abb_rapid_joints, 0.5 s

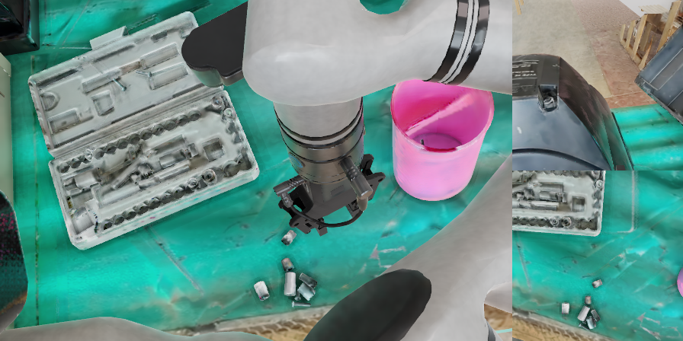R joints 44 76 -111 -128 -99 -110 238, 206 -211 189, 0 -1 -100, 35 -94 1, 27. L joints -52 -110 54 111 163 105 -179, 524 219 368, 81 -13 -57, -16 -99 0, 62. Camera -31 -198 850, 40 8 -91, -11 -99 -13
T_ROB_R: MoveAbsJ [43.7,75.7,-110.8,-128.0,-98.6,-109.5,238.4], vmax, fine, tool0;
T_ROB_R: g_MoveTo 27.3;
T_ROB_L: MoveAbsJ [-52.3,-110.1,54.4,111.2,162.6,105.3,-178.6], vmax, fine, tool0;
T_ROB_L: g_MoveTo 62.0;

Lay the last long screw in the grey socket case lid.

T_ROB_R: MoveAbsJ [35.0,95.9,-138.6,-128.7,-130.7,-103.1,270.7], vmax, fine, tool0;
T_ROB_R: g_MoveTo 28.3;
